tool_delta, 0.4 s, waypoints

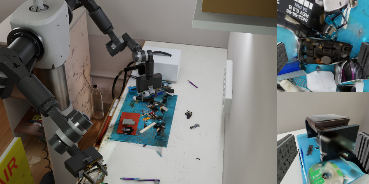R -163 1176 1009, 66 6 -75, -75 -1 -66, 62. L 61 1297 1710, 0 100 -1, -95 0 -31, 80. Camera 1327, 0 59 80, 100 0 0

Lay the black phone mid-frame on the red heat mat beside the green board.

R501500501501500500499 L499501519500500500499
